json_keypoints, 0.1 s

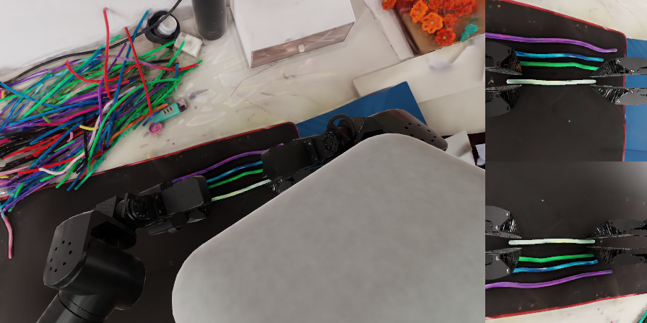R 227 -46 17, 0 50 -87, 100 -1 0, 13. L 228 90 11, 0 -50 -87, -100 1 -1, 13. Camera 151 35 868, 15 -5 -99, -32 -95 0
{"right": {"points": [226.3, -105.9, 121.1, 210.2, -46.3, 16.9, 243.2, -46.5, 16.9]}, "left": {"points": [227.5, 149.5, 115.3, 211.0, 89.7, 11.2, 244.3, 89.3, 11.5]}}

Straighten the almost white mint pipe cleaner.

{"right": {"points": [226.5, -106.2, 140.1, 210.1, -46.1, 36.2, 243.7, -46.3, 36.2]}, "left": {"points": [227.4, 149.7, 133.9, 210.7, 89.2, 30.2, 244.3, 88.8, 30.5]}}
